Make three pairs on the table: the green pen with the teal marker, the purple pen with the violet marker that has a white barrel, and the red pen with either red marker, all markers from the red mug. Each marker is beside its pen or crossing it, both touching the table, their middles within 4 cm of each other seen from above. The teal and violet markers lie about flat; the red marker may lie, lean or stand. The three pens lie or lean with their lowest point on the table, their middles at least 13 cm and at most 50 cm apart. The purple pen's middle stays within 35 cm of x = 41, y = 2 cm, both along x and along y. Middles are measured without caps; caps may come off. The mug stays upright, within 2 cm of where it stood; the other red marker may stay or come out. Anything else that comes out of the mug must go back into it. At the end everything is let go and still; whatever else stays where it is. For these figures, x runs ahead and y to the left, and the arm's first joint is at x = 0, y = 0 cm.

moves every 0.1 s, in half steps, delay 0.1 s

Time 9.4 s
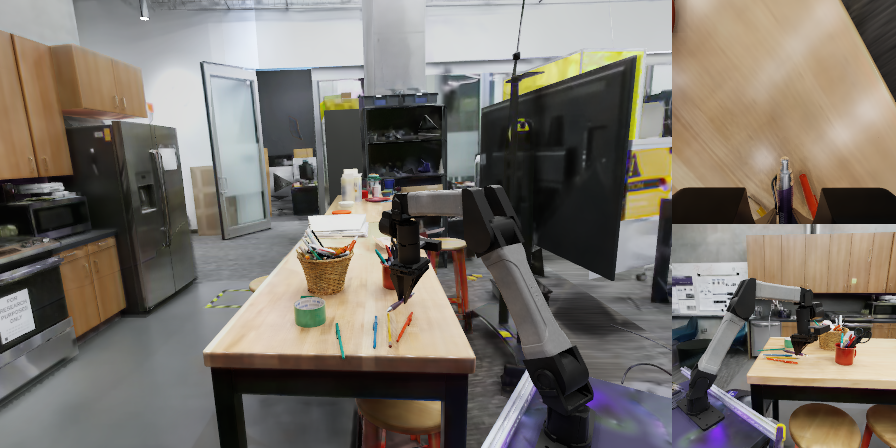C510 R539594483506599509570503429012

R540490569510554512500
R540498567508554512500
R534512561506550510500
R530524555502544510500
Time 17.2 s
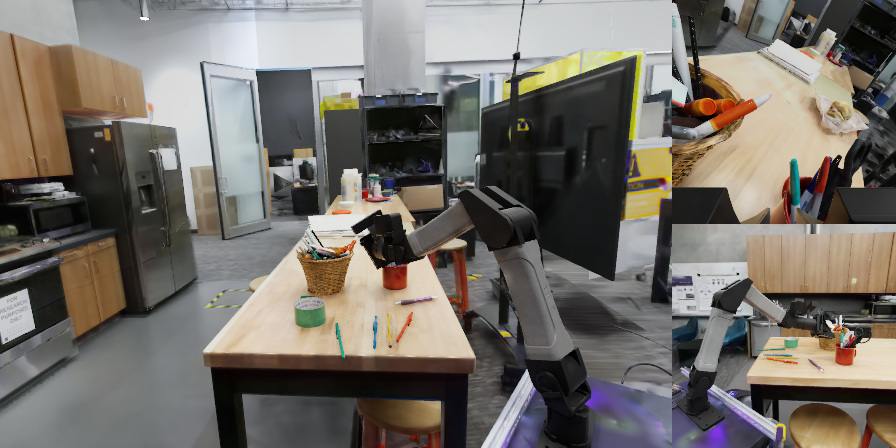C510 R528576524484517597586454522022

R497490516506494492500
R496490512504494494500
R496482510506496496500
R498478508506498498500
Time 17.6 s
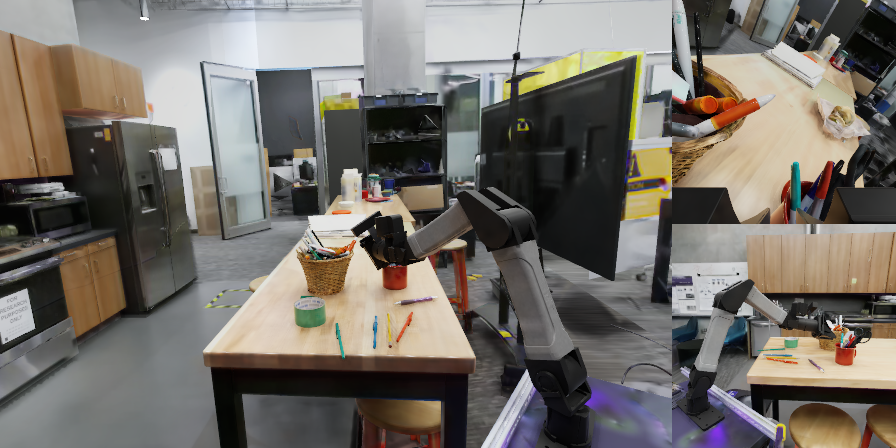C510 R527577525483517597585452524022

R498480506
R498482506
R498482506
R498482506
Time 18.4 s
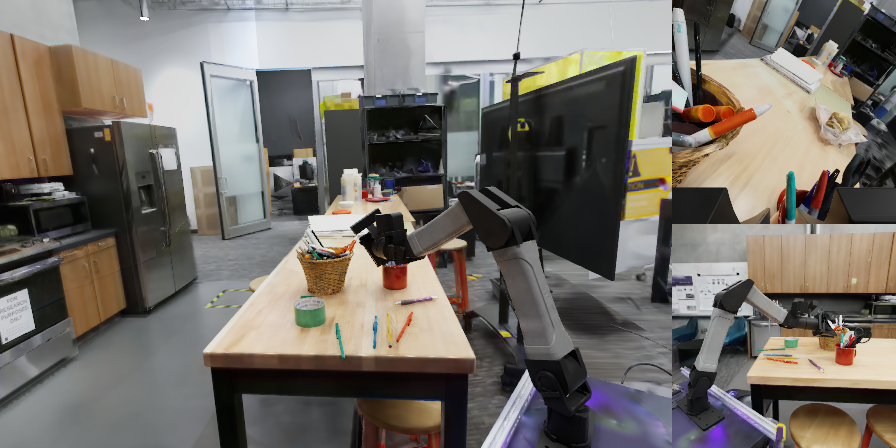C510 R527574526482515597584451523022

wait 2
R504500512502500500509
R509500524502500500509
R511504530502500500505
R511508528
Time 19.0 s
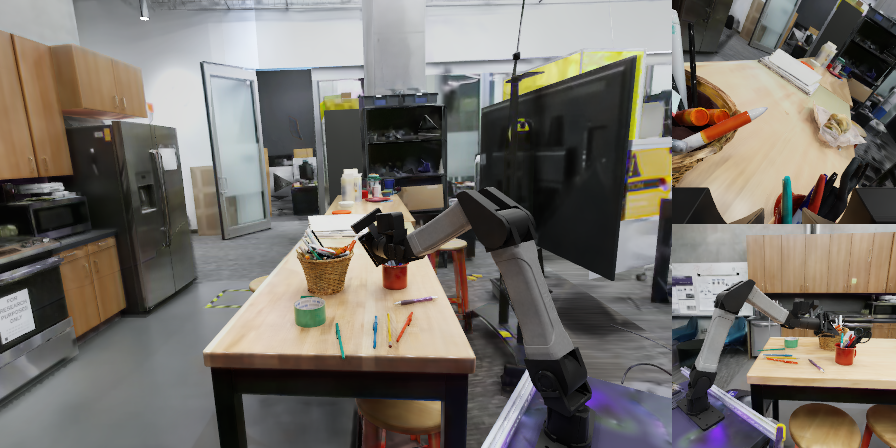C510 R529574529483514598584451522032

R505508516
R498508512
R494506510
R496504508
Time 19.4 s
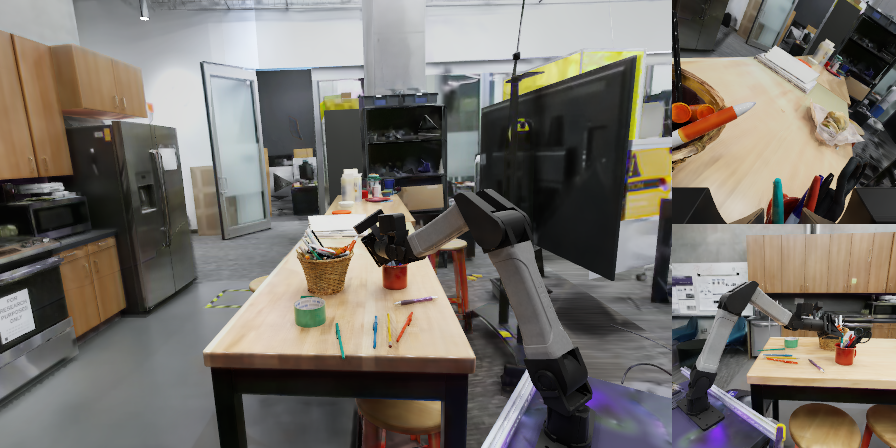C510 R530576532483514598584451522032

R498506510
R501508514
R498506512
R498508510
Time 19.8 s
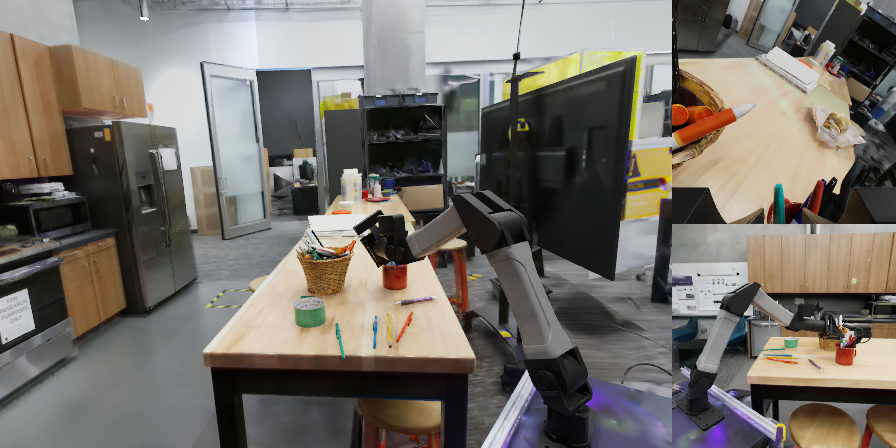C510 R530577534483514598584451522032

R496508510
R496506506
R498504504
hold
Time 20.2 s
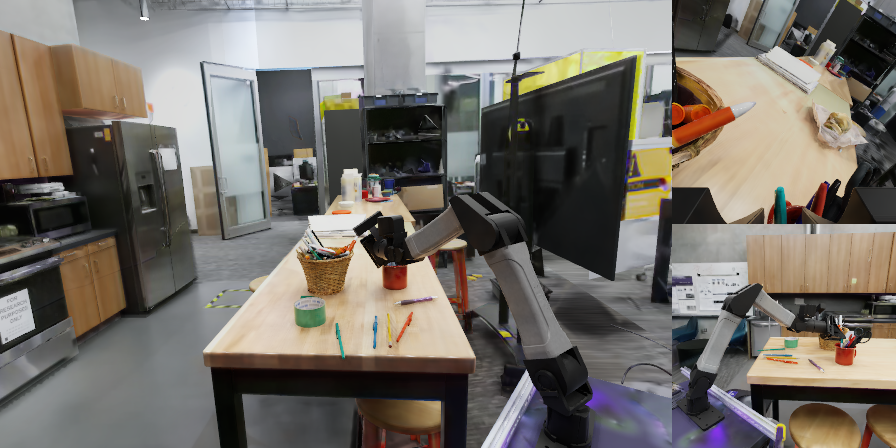C510 R529578535483514598584451522032

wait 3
R498502500500498500495
R498502500500498500495
R500502500500500500490
R500502500500500500490
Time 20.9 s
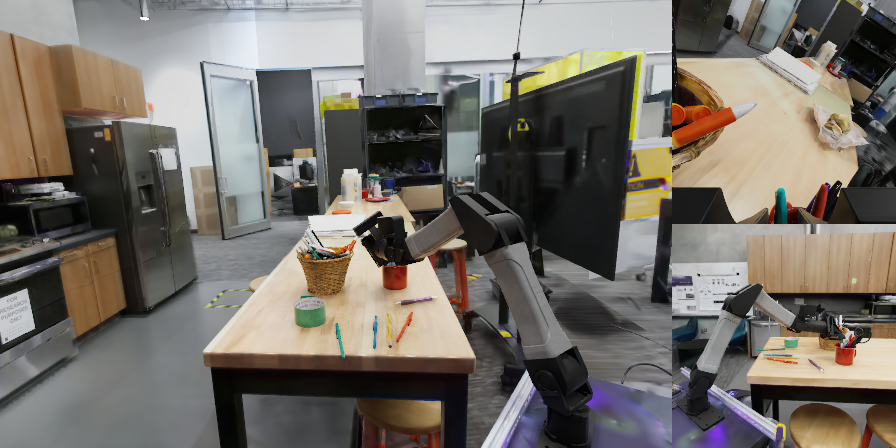C510 R529577535482514597584451522018

R500502500500500500490
R500502498500500500494
R500502498500500500493
R500502498500500500495
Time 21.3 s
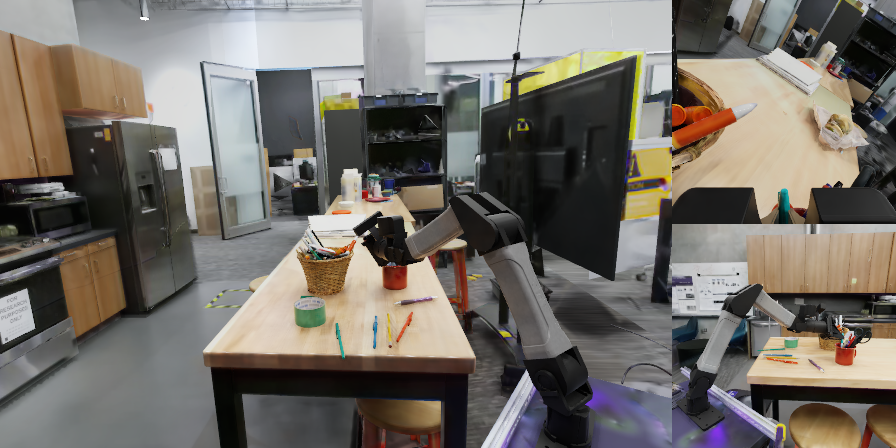C510 R529577535482513597584451523007

R500502498498500500495
R500502498498500500495
R500502498498500500505
hold
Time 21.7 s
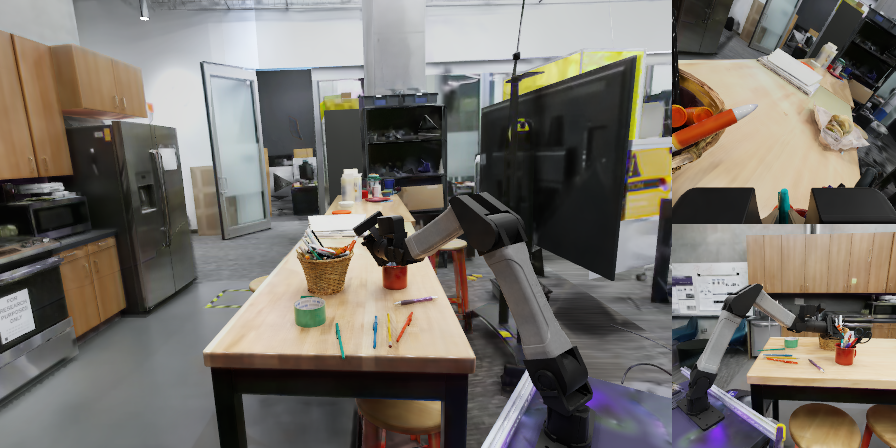C510 R529577535482514597584451523007

hold
hold
R500486500
R498470502502500502500
R492450504504500506500
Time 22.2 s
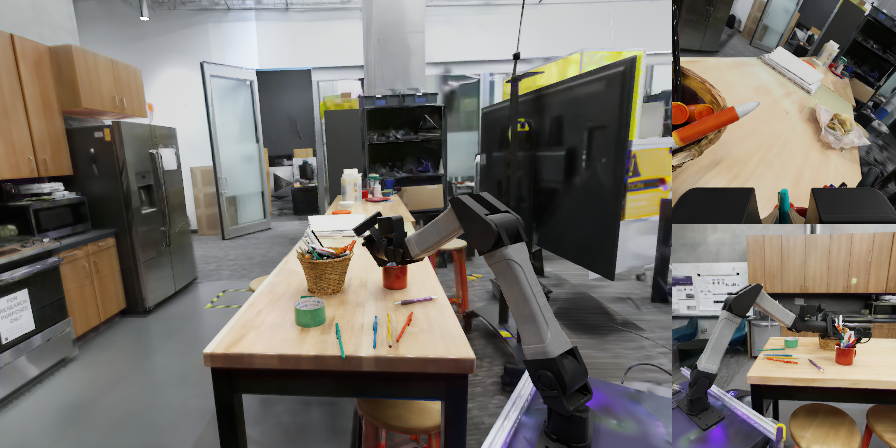C510 R529578535482516597584450524007

R488428504506500510500
R478404509510502514500
R470390511511502516500
R472380511511502516500
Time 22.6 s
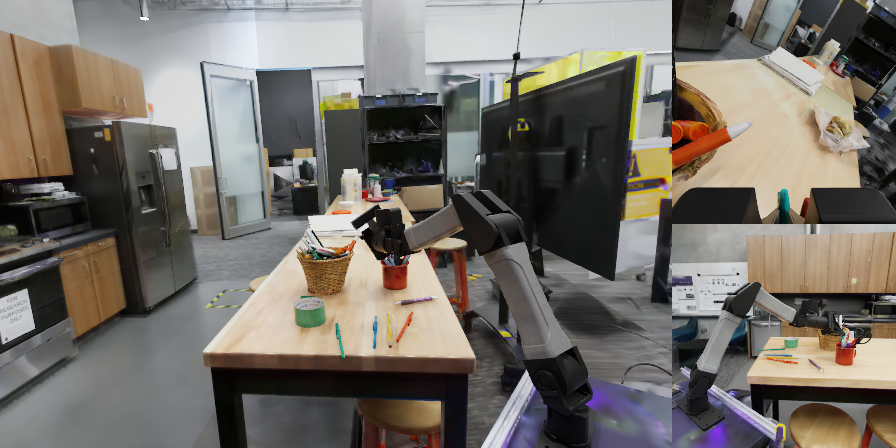C510 R527569537482515597585452523006

R470382507508502512500
R476392501506502508500
R480398499504502506500
R486436499504502506500
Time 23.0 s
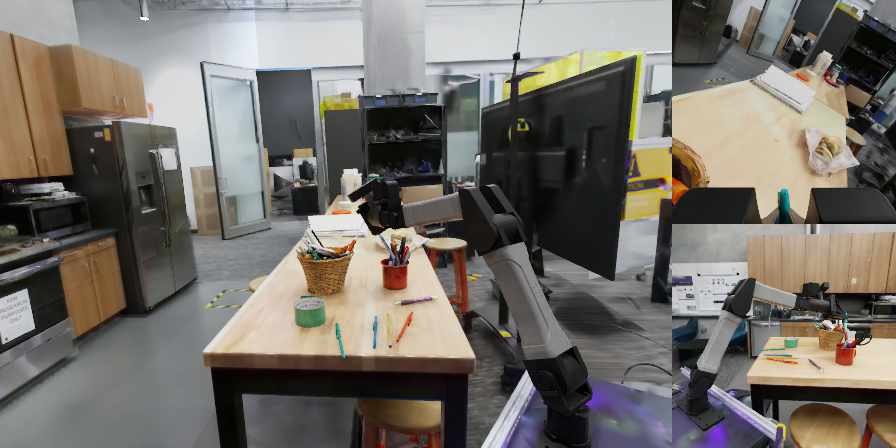C510 R525550539481512597586454522006

R488470498504502506500
R490502496
R490508496
R490506496
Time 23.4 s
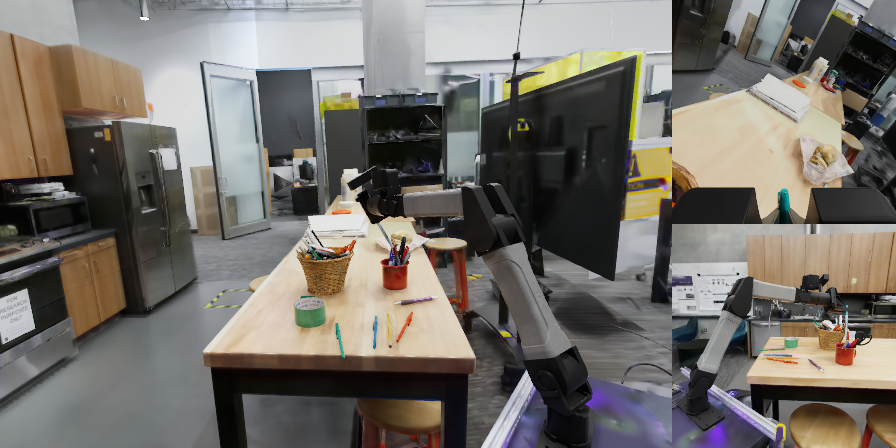C510 R525546539481510598587455521006

R490506496
R490506498
R494504498
hold
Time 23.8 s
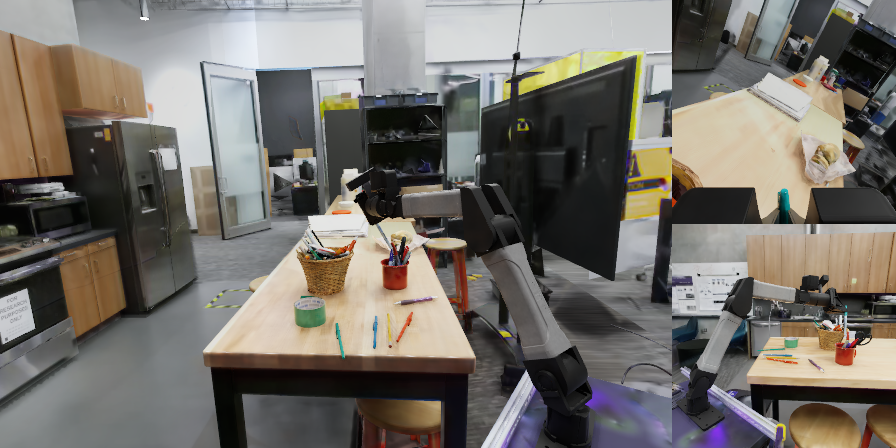C510 R523547538482510598587456521006

hold
R502496500
R500496500
hold
hold
R500496500
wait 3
R493504472486504504500
R484512443472506507500
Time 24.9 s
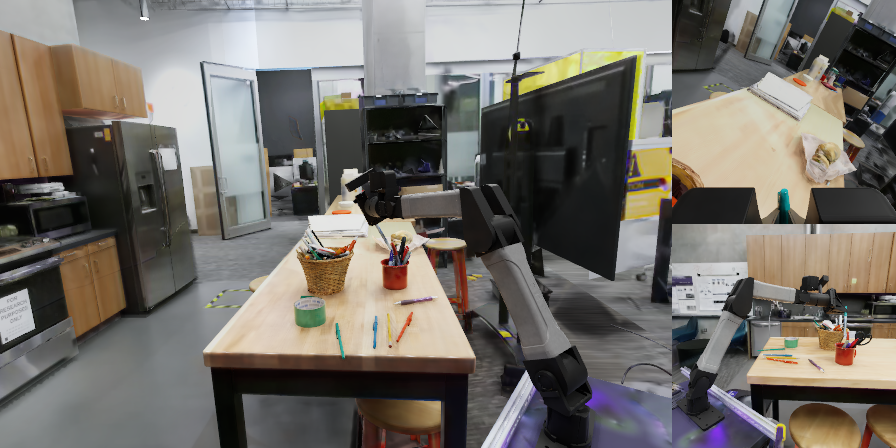C510 R523548538483513598587456521006

R482502447476506511500
R478486441481508517500
R486482436479512521500
R496484446483514519500
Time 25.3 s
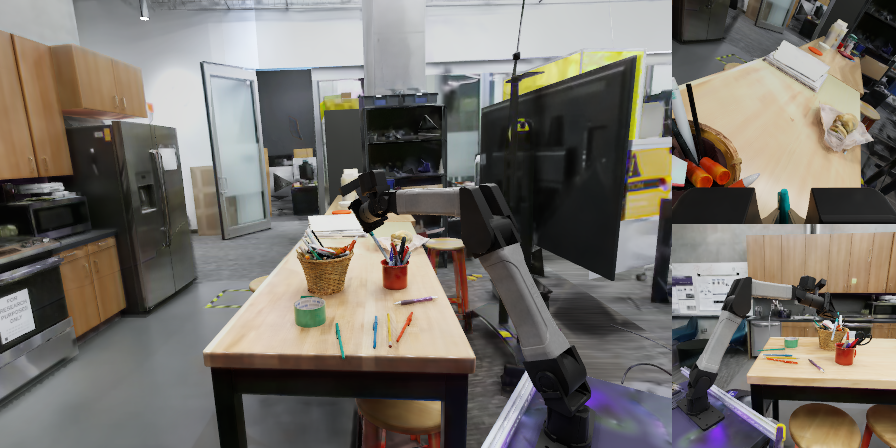C510 R519556528485533593588461527006

R490486440483514521500
R488490432479514521500
R490486440483514521500
R486490440483514523500
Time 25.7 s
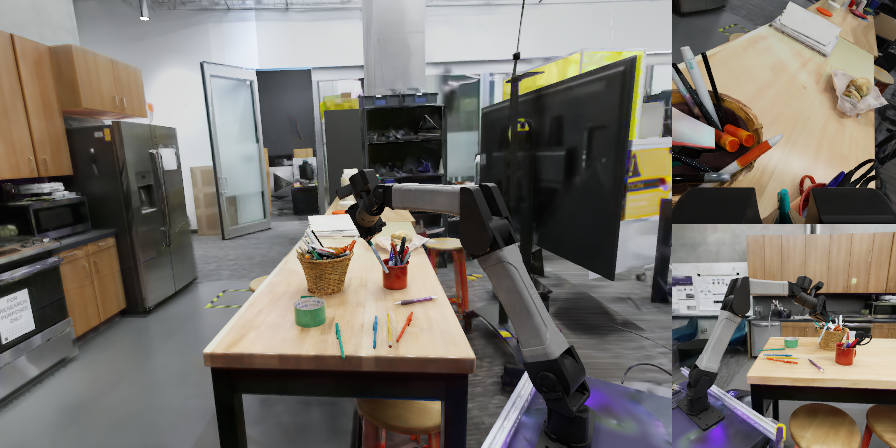C510 R517561518489546588591469527006

R486500436477514523500
R488504442479514519500
R480508443479514521500
R476520439475514521500
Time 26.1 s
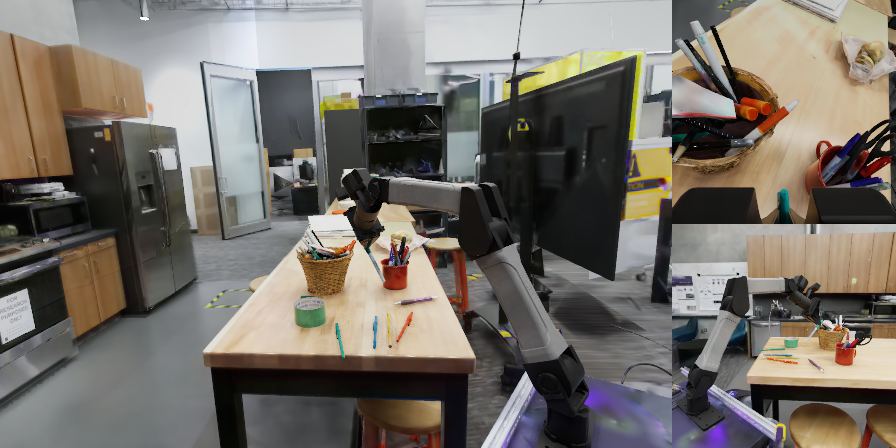C510 R515564508492557581594478525006

R478528447475512517500
R474538445473512519500
R472548439467510519500
R472546441469510517500
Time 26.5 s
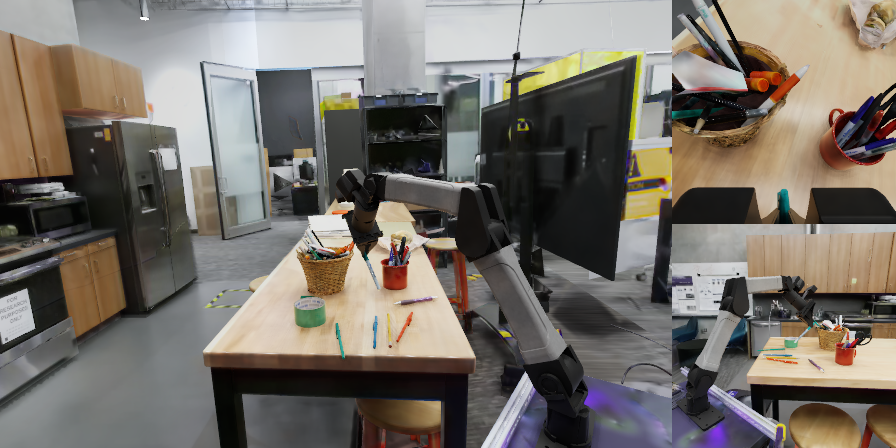C510 R513570497494570571597487521006

R466546439469510517500
R466548433467510517500
R470542439469508517500
R468544437467510517500
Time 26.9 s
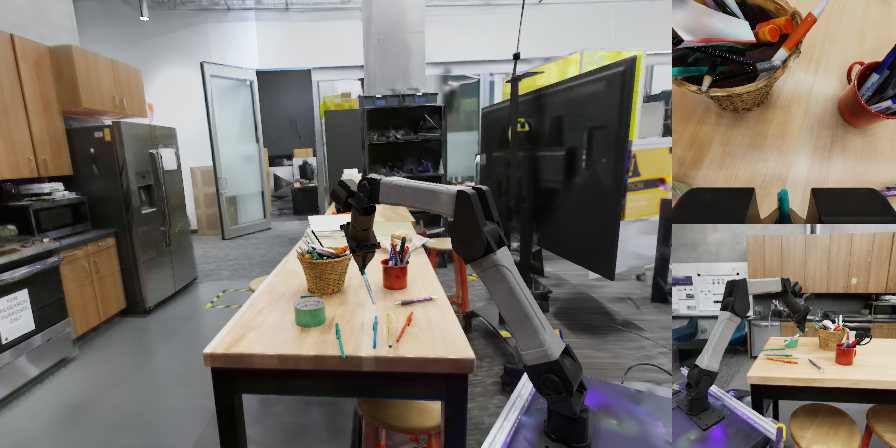C510 R510575489493578562598495517006

R471552429463510517500
R474552433464510513500
R473558427462508513500
R477568419458510511500
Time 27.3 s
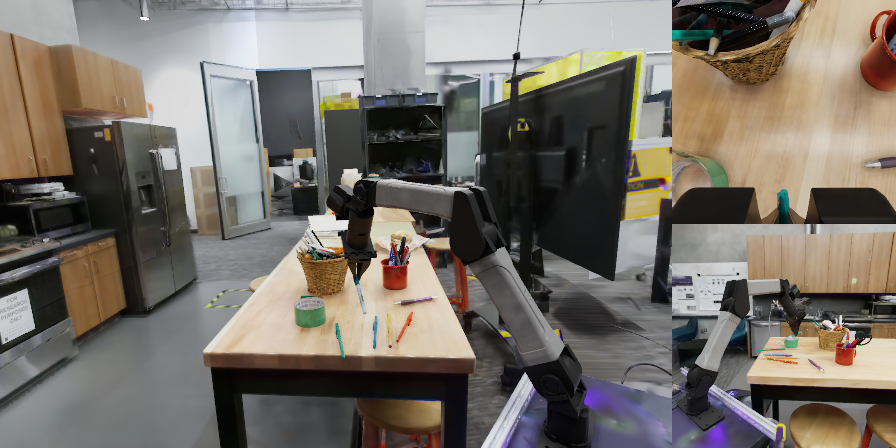C510 R506580480489585551599505512006

R483564427460508507500
R483560427462508509500
R484558431464508509500
R490552440468506507500
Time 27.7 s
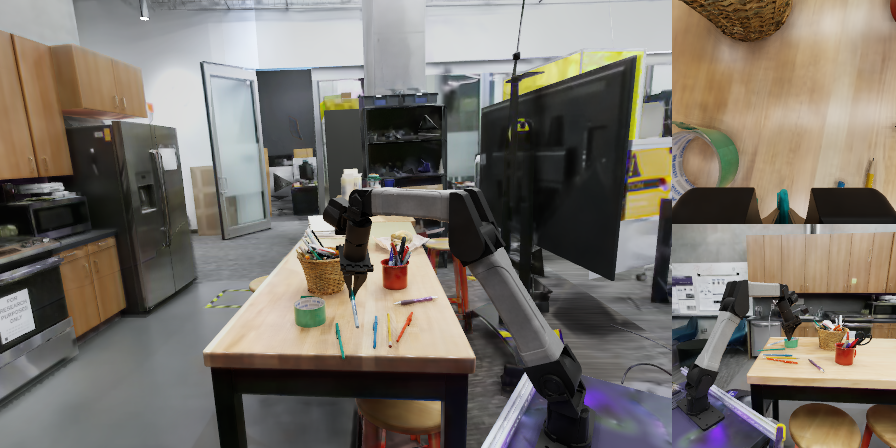C510 R503589471488592536599510506006

R490540448474506507500
R490536456478504507500
R494538456478504505500
R497532460482502505500
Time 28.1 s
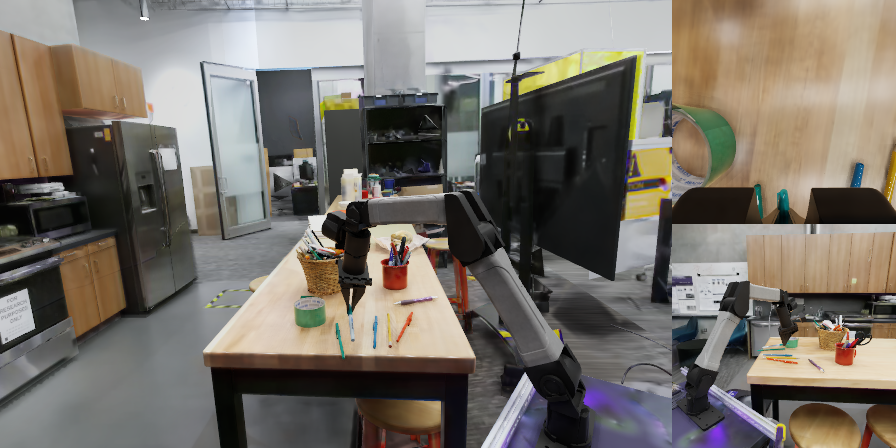C510 R501595466486595527599514502006

R499526468486502504500
R503524474488500502500
R503518478492500500500
R505516482494500500500
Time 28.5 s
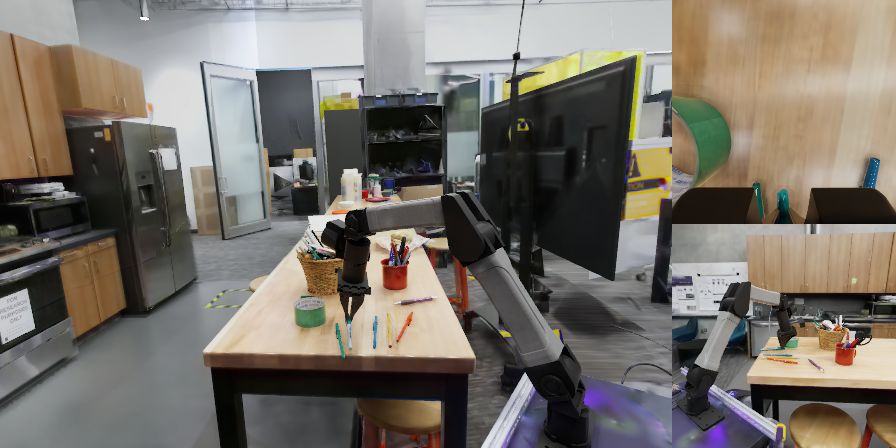C510 R500599464485596525599515501006

R505520482494500500500
R507520482492500500500
R507512482494500500500
R507506484494498500500
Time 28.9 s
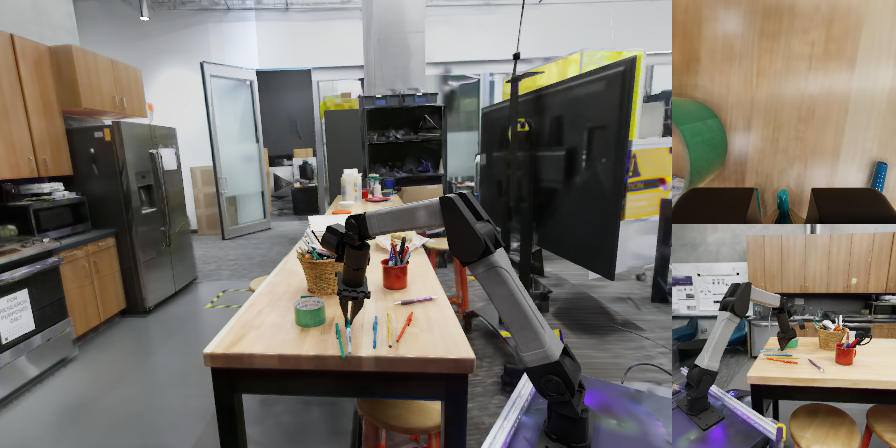C510 R500601464485596524599516501006

R509504484
R509504484
R509504484
R509504484
R508498488
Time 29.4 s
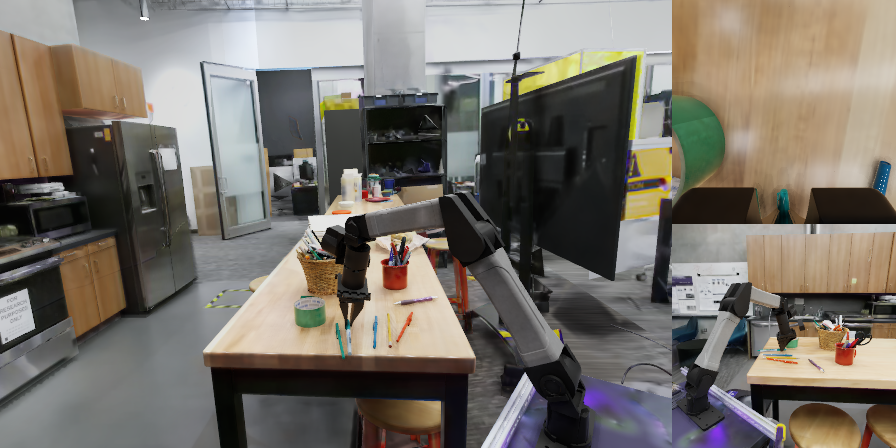C510 R500602464485596523599515501006

R506496490
R506496492
R504496494
R504496496
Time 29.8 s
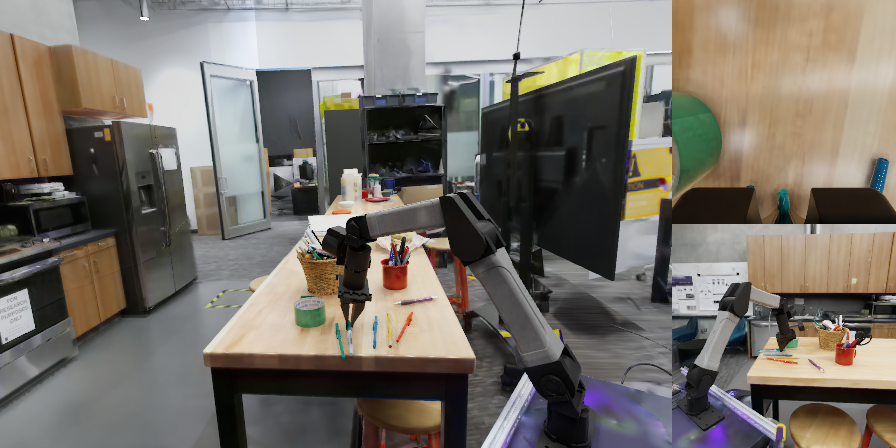C510 R500602463485596523599515501006

R502496498
R502496498
hold
hold
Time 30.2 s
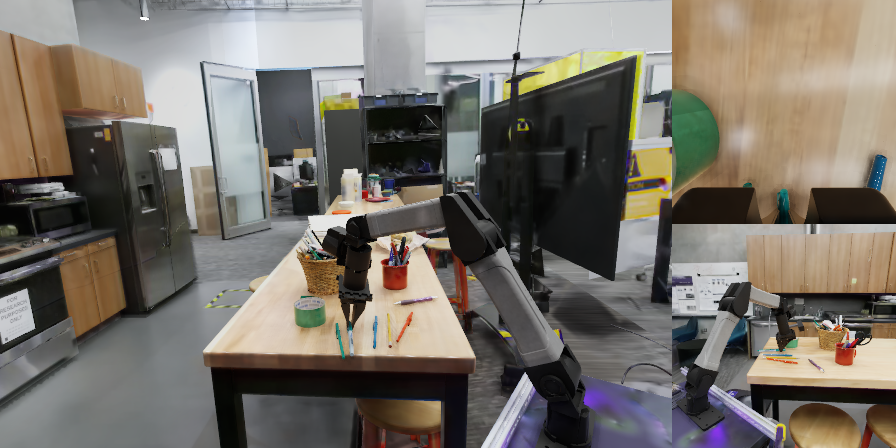C510 R501602462485596522599515501006

hold
hold
R498496502
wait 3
R498496502500500500517
R498496502502500500517
R498498502502500500511
R498500504
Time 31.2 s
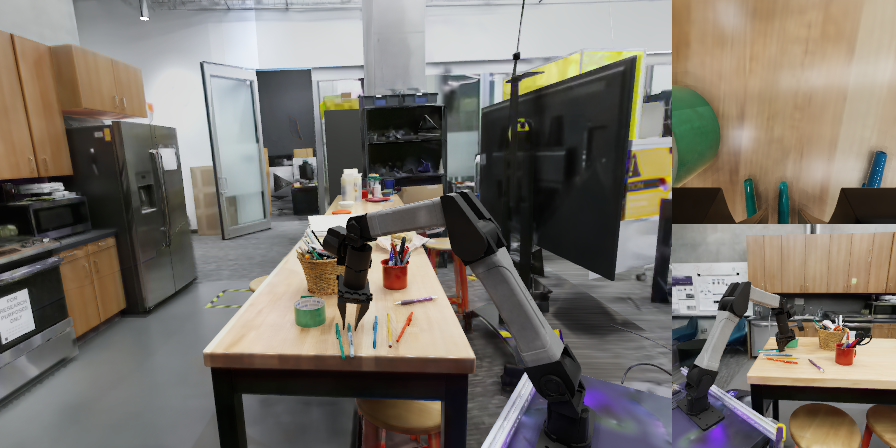C510 R501602462485597521599515501024

R498500504
R498500504
R498500504
R498500504
R502482504
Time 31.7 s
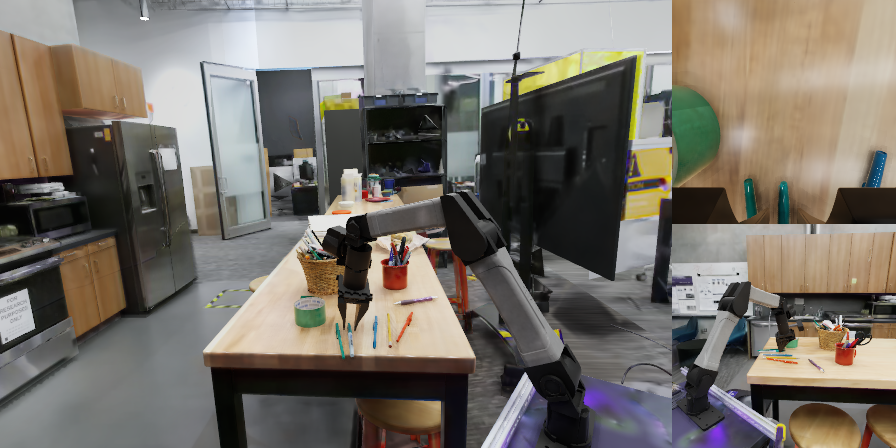C510 R501602462485597521599515501023

R506462502504502500500
R513448518514500498500
R517442535524500497500
R526438551534500495500
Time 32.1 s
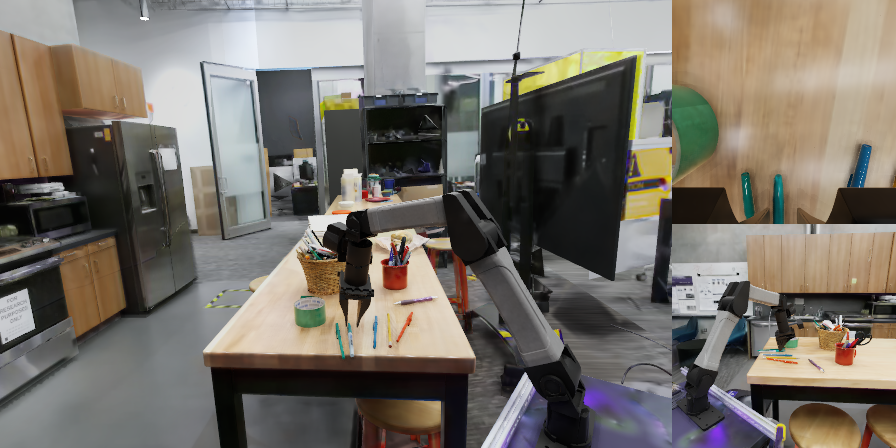C510 R503598463488596525599512501023

R534438559538500493500
R543444573544500488500
R545450582548500486500
R553458586549502482500
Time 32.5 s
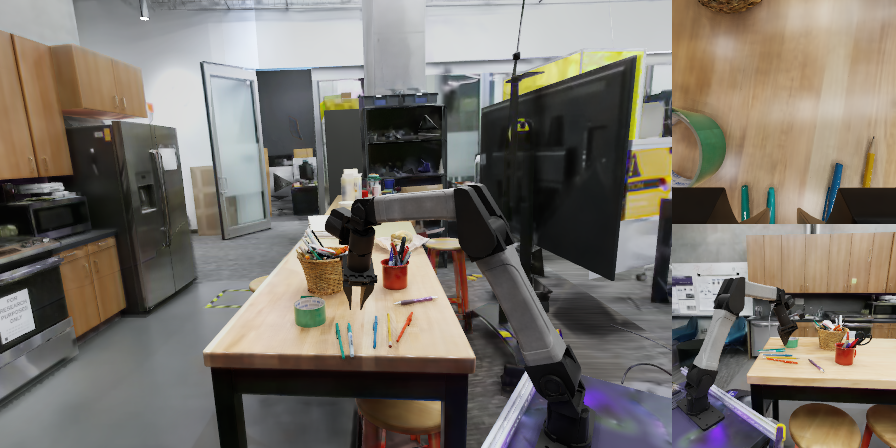C510 R505589471489589544599509506023

R567468586549504478500
R577480583547504474500
R579484581545504472500
R579484577543504470500
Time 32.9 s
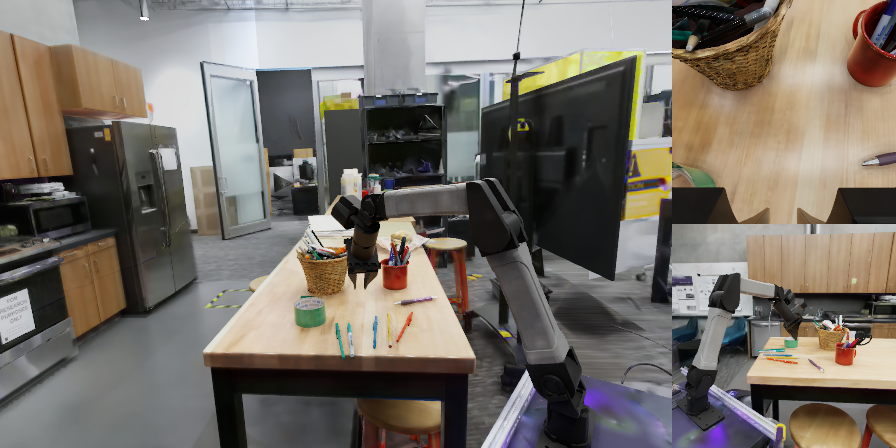C510 R512581487494571571600502507023

R581482575543504468500
R581482573541504469500
R581482569541504469500
R581484569539506467500
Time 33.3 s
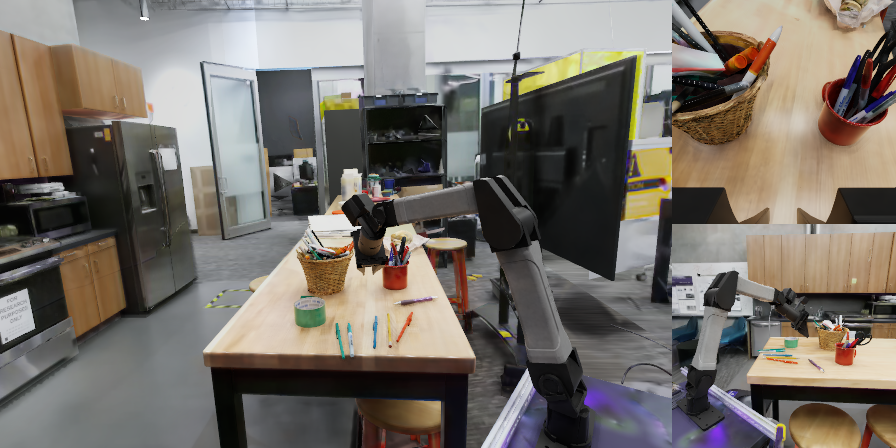C510 R519576500499548588600493504023

R580488565539506467500
R580490565537504465500
R582494561535504463500
R576498559529504463500
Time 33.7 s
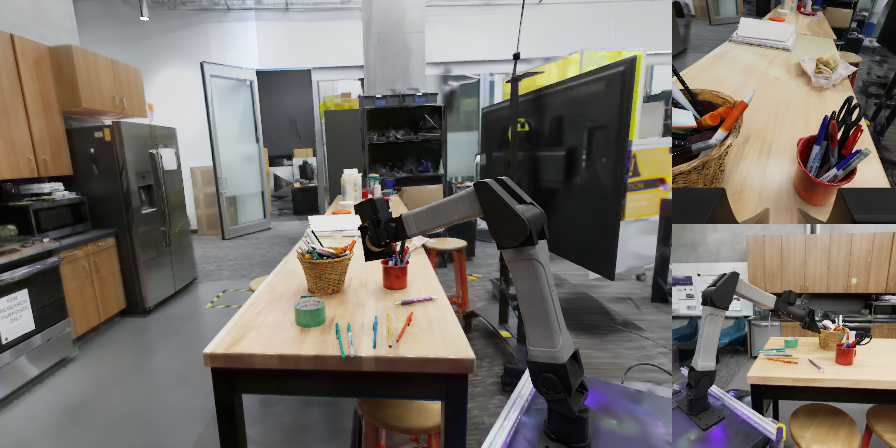C510 R525570512504524597599486500023

R568506552523504465500
R554518544515502469500
R541540539507502472500
R531558537499500476500
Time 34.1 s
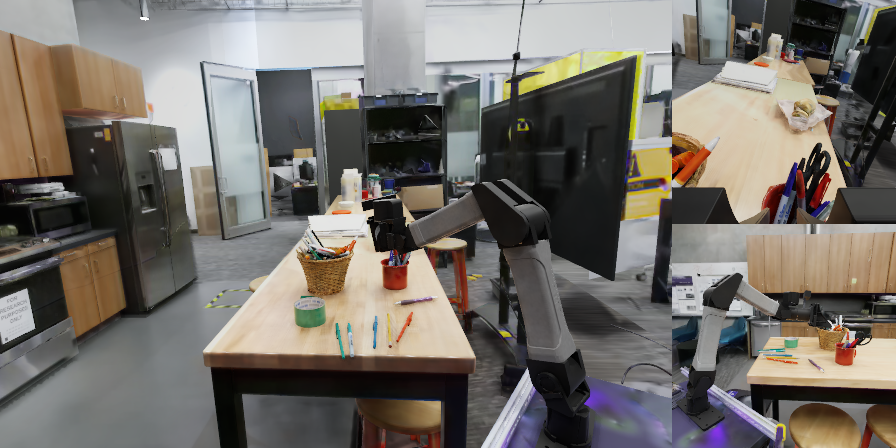C510 R533561519508504600598480493023

R521570535493498478500
R517572531491498482500
R513564528494498486500
R511558526496498488500
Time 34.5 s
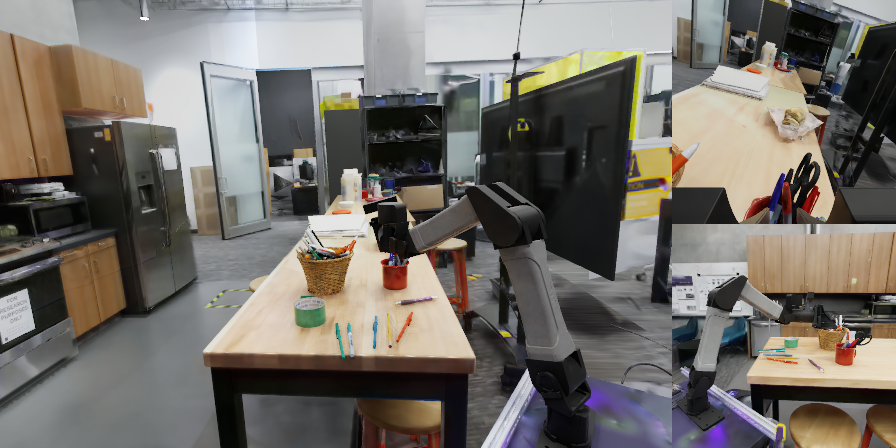C510 R536563524509501600596475491023

R511556526496498488500
R513558528494498488500
R513558526492498488500
R509554520492498490500
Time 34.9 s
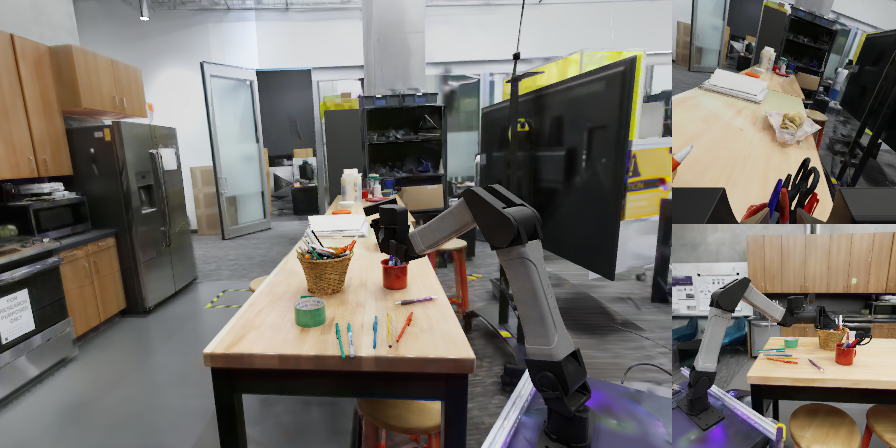C510 R537564526510500600596472491023

R505548516494498494500
R502544514494498494500
R502546512494498494500
R502548512492498494500
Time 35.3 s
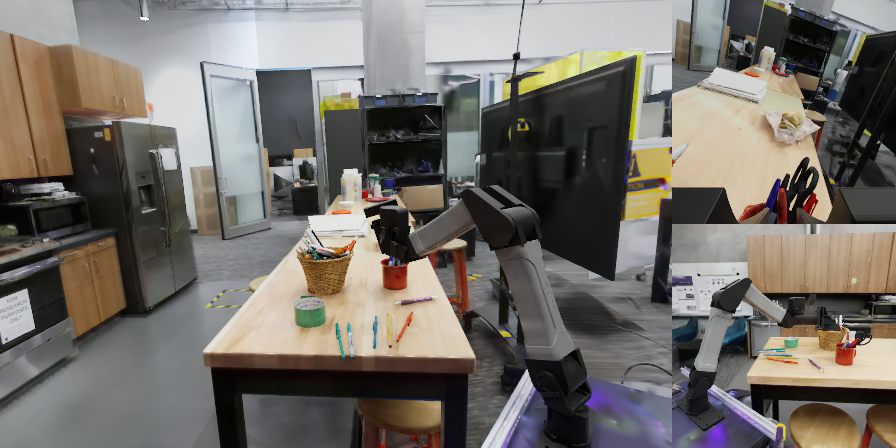C510 R537565526509499600595472491023

R504544510492498494500
R504528506494498496500
R504514502
R502510498
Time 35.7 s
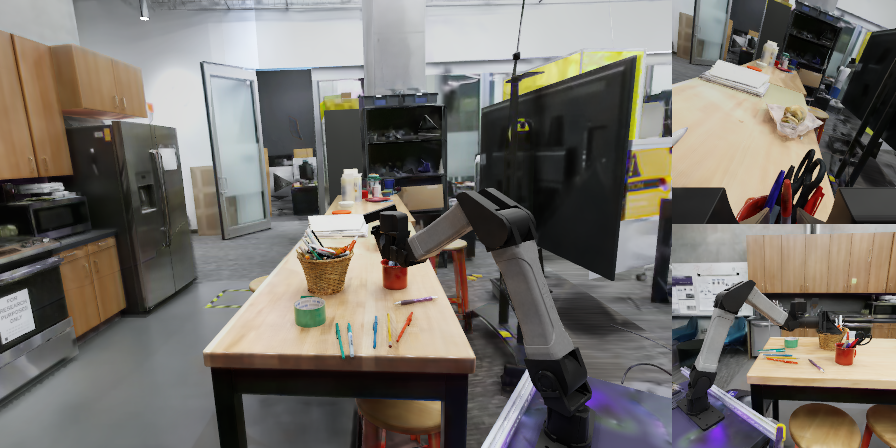C510 R538569528508501600595470492023

R500510496
R502506498
hold
hold
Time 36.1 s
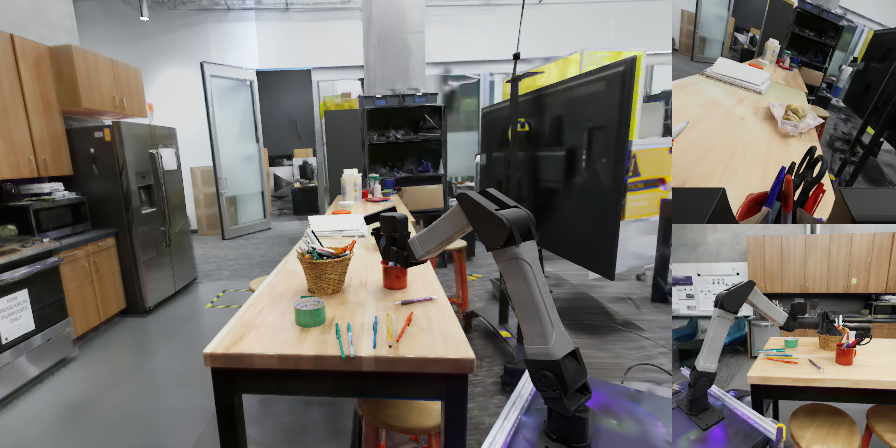C510 R538570528508503600595469493023

hold
R506500510502500502509
R511504522502500502509
R513506528502500502505
R511506532
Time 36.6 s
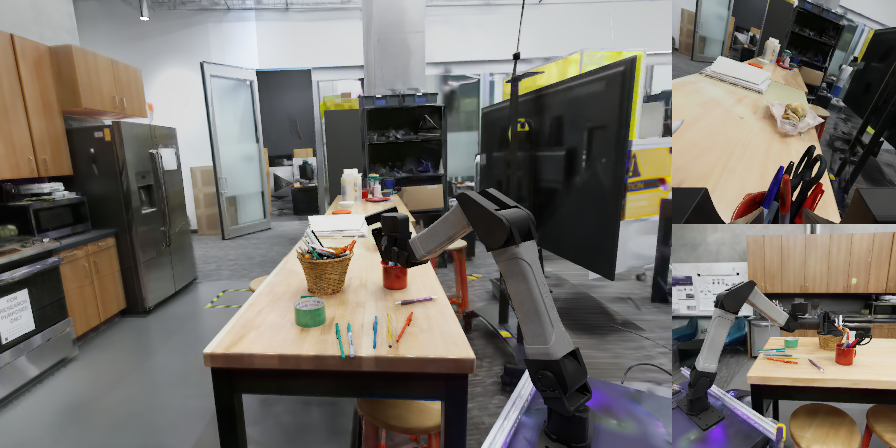C510 R540572529509504600595468493033

R501492524
R495480522506500506500
R493472524508500506500
R493468522510500506500
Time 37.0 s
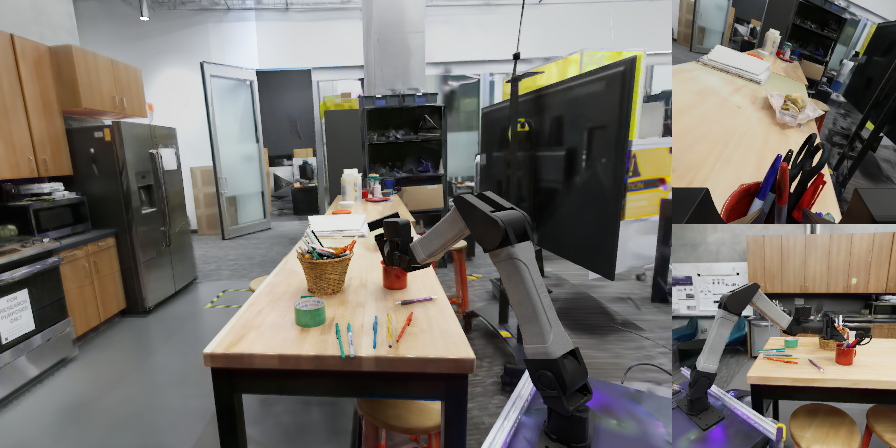C510 R541576531509506599594467494033

R497472524508500506500
R497474526508500506500
R495472524508500506500
R495472522508500506500
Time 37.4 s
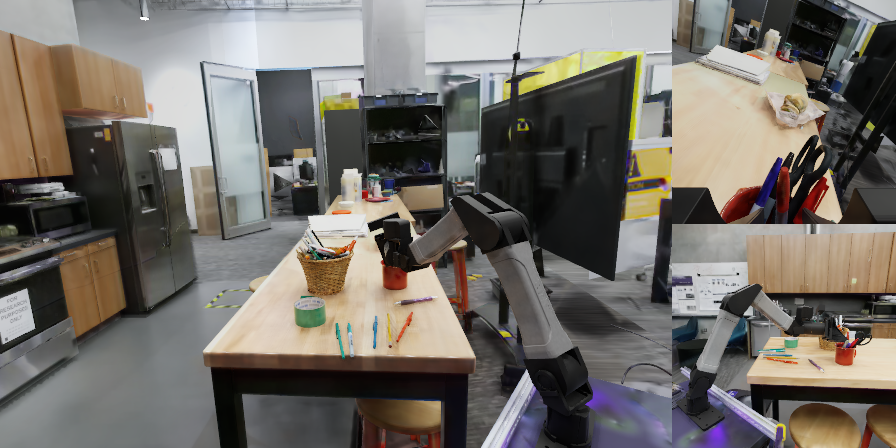C510 R542577534509506599594467493033

R493472522508500506500
R493470520508500506500
R493470516508500506500
R493470514508500506500
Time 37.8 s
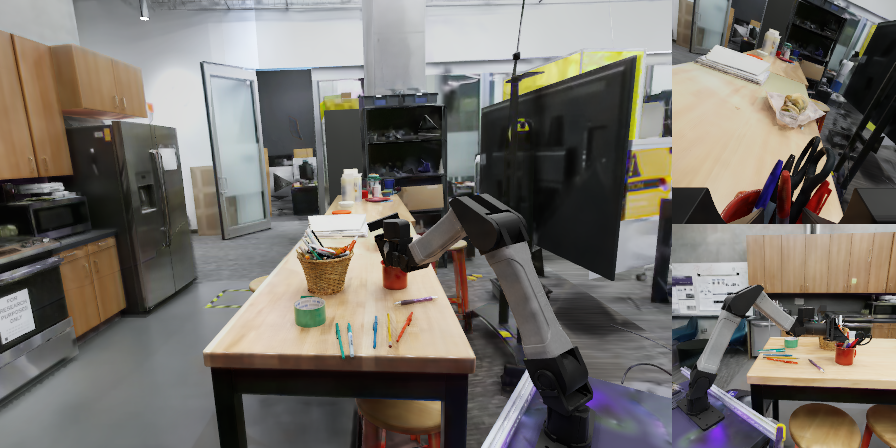C510 R542577534509506599594467493033

R495470514508500506500
R493468514508500506500
R494468512508500506500
R494474508506500504500
R498484506
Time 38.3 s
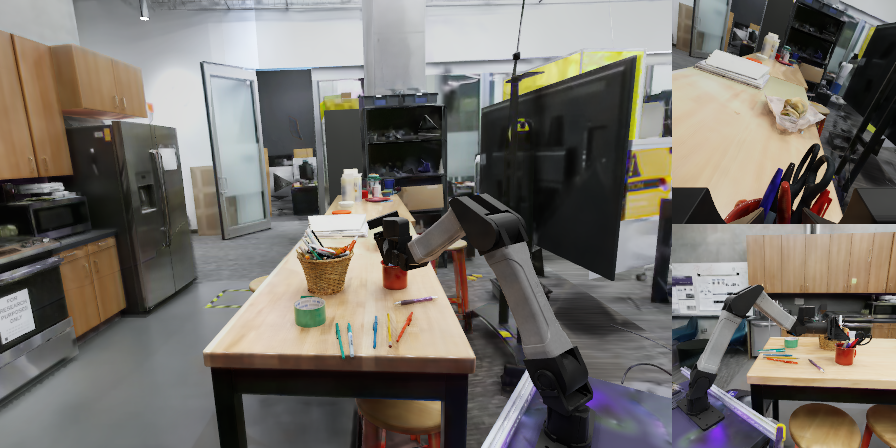C510 R541574536509503600595469493033

R498492502
hold
hold
hold
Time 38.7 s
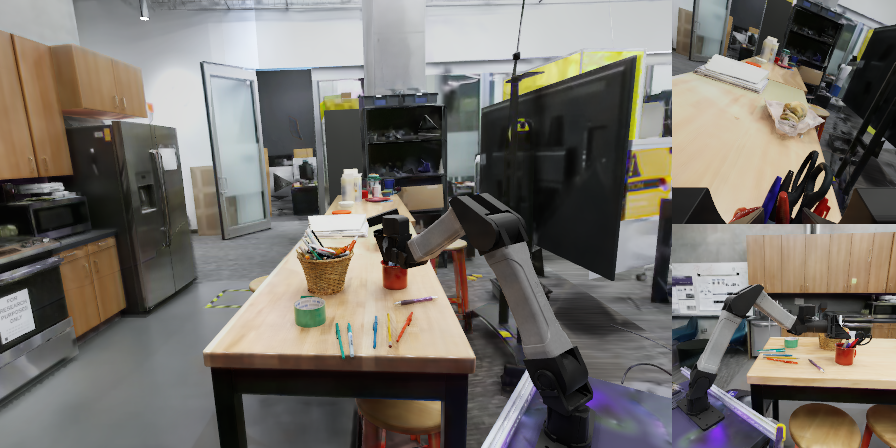C510 R541573536509503600595469492033

R500502500500500502495
R500500500500500502495
R500500500500500500490
R500500500500500500490
R500500500500500500490
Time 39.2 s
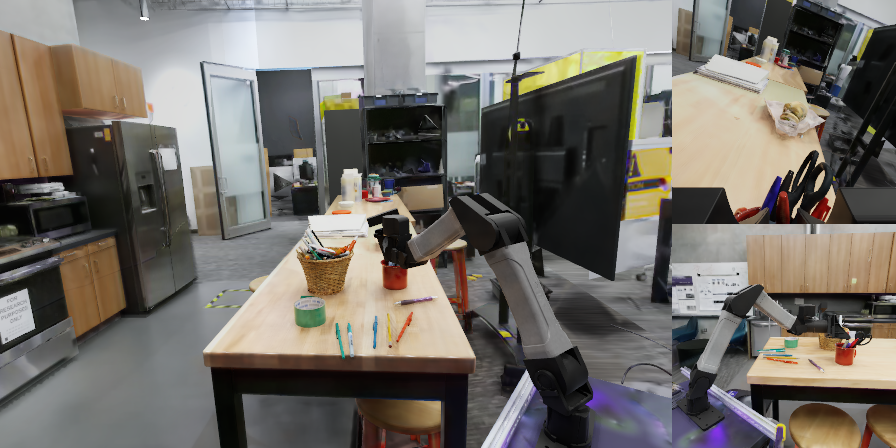C510 R541573536509503600595469492013

R500500500500500500493
R500502500500500500493
R500502500500500500495
R500502500500500500495
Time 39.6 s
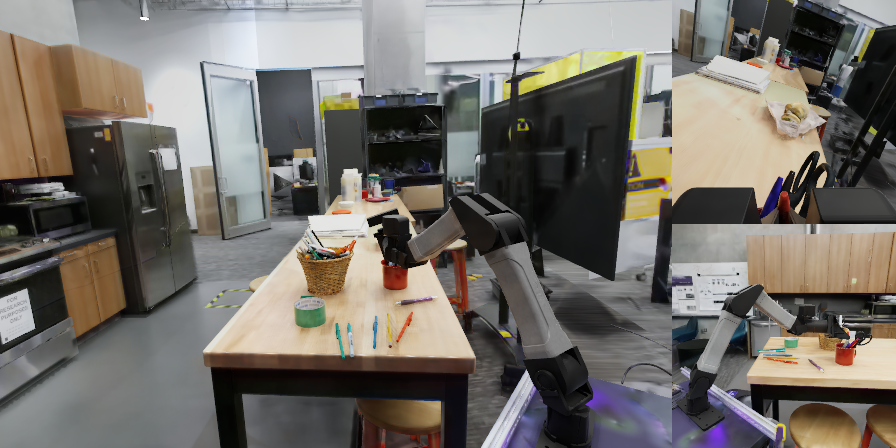C510 R541573536508502600595470493007

R500502500500500500495
R500502500500500500505
hold
hold
hold
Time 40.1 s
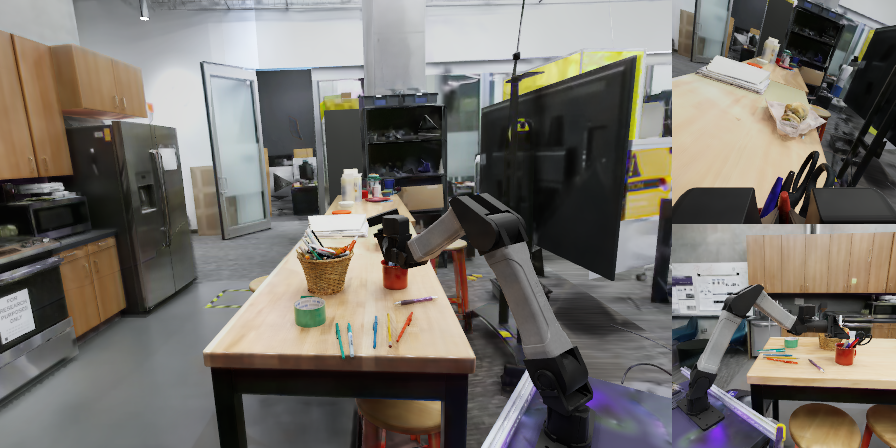C510 R541573536508502600595470493007

R500488500
R498474500
R494452502
R492432502
R486410502506500502500
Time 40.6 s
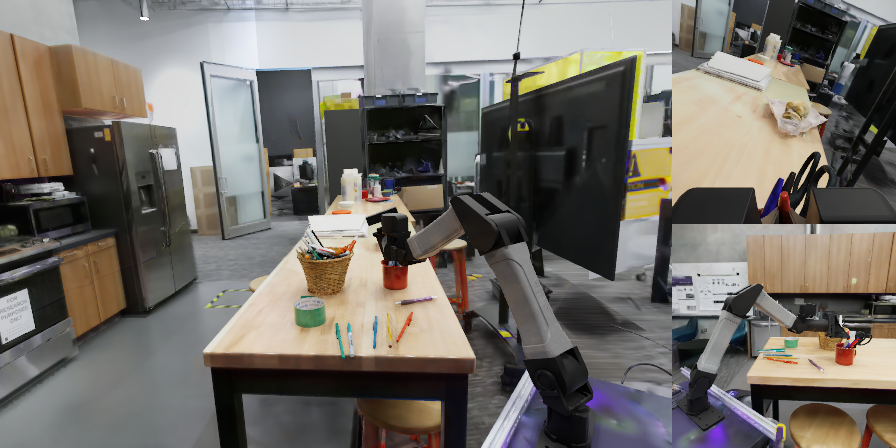C510 R540572537508505600595468494007

R482394503506500504500
R484380501508500504500
R486372497508502504500
R490370492508502504500
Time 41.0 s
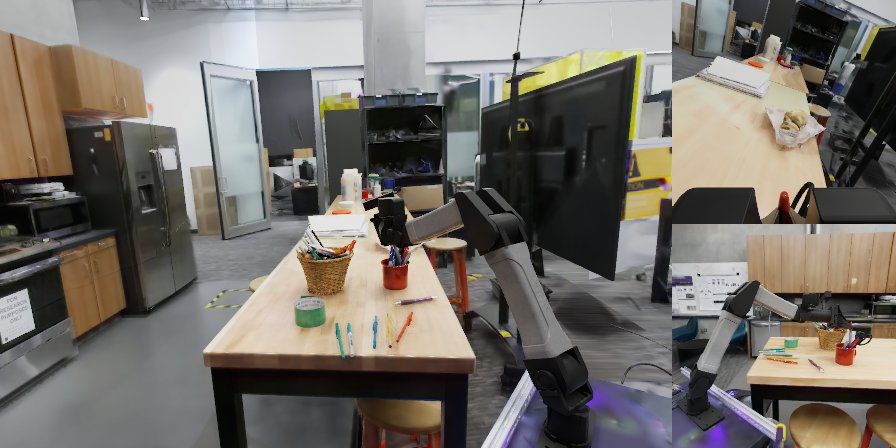C510 R538557540508506600594468494007

R492368488508502504500
R494402486508500504500
R494438486508500504500
R493472484
